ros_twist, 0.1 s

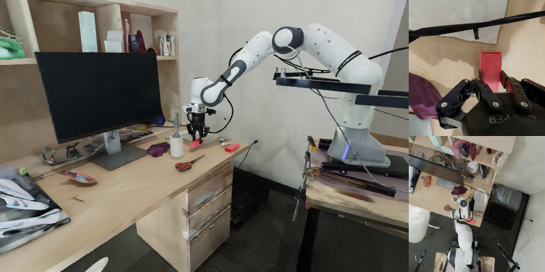R 707 39 49, 2 6 -100, -100 5 -1, 40. Camera 172 1062 521, 40 -84 -36, -90 -43 0

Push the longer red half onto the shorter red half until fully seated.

twist: {linear: {x: -0.145, y: 0.040, z: 0.009}, angular: {x: 0.07, y: -0.04, z: -0.16}}
gripper: {position: 0.000}
